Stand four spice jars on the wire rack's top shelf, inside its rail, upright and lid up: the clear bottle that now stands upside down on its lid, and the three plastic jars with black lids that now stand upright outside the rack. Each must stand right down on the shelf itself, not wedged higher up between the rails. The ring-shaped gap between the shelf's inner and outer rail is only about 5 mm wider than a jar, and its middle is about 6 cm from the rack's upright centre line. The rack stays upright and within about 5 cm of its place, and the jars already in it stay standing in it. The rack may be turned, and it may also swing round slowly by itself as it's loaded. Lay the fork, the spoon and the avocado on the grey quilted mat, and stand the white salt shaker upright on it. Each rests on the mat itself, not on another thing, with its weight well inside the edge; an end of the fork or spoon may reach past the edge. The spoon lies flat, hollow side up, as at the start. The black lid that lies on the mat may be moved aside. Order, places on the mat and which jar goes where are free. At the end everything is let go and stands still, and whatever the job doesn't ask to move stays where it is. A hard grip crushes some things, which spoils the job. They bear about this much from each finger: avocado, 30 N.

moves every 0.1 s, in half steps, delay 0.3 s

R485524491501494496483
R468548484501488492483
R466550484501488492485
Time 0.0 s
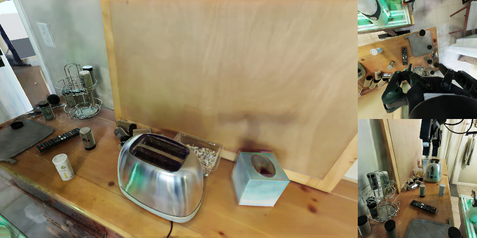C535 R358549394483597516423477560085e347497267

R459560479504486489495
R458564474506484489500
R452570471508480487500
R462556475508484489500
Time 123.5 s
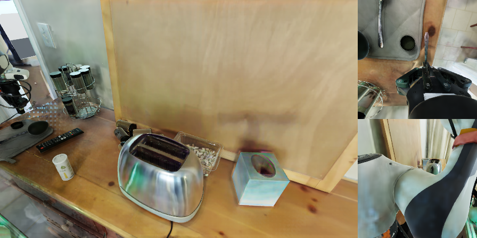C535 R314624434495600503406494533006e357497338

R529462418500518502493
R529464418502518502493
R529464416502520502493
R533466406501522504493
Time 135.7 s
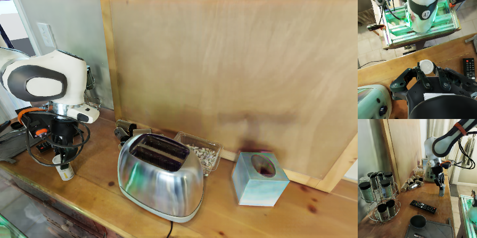C535 R408618352477594474425500566041e363489289

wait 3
R495470503
R491438505500500500490
R465434516500494500490
R436432527500488500490
R412442537500482500490
R419454530500488500490
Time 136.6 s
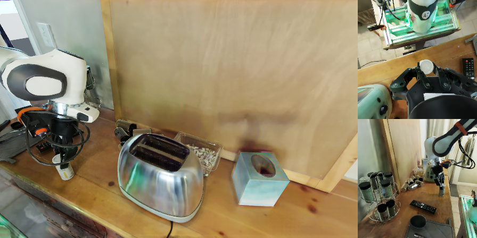C535 R408614353478594474424500565041e362489287

R414466529498488502490
R408476528498488502490
R395480532499486504490
R410482525499490504490
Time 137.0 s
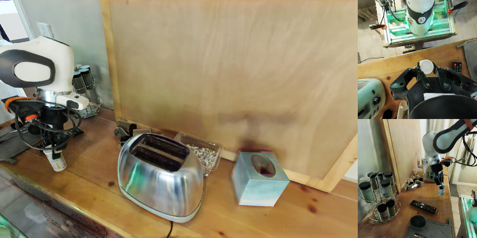C535 R400610357482594473419501558041e360490284

R408482524500488502490
R406480526500488502490
R395480530500486502490
R412482525500490502490
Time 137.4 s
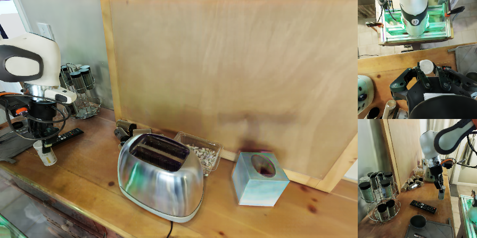C535 R389610362484594471414501551041e360490284

R412482529500488502490
R409482533500488502490
R399482541500486502490
R414482538500490502490
